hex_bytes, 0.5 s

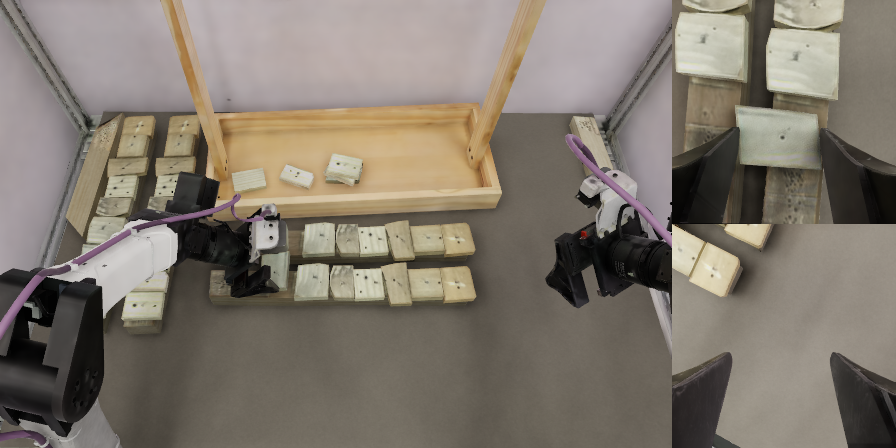R 342 677 328, -35 72 60, 87 0 50, 80. L -112 802 383, 79 60 9, 7 5 -100, 67. Camera 875, -1 86 51, 100 1 0

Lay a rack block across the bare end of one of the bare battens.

80080080080080080016A8018038097F88037FEB42
